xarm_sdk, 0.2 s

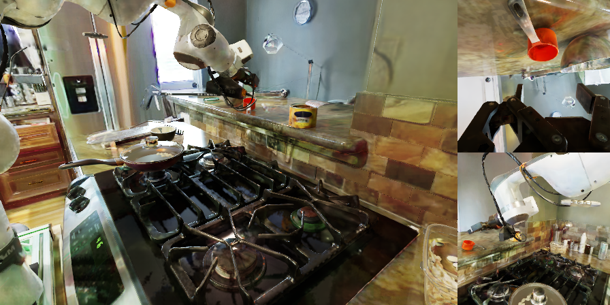R 793 249 274, 77 43 -47, -43 90 11, 74. Camera 177 -539 384, 52 77 -36, 83 -56 -2
arm.set_servo_cartesian([793.3, 249.2, 274.2, 166.4, 60.9, -166.2])
arm.set_gripper_position(708)

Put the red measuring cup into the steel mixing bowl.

arm.set_servo_cartesian([798.1, 252.5, 256.6, 166.3, 60.9, -163.4])
arm.set_gripper_position(706)
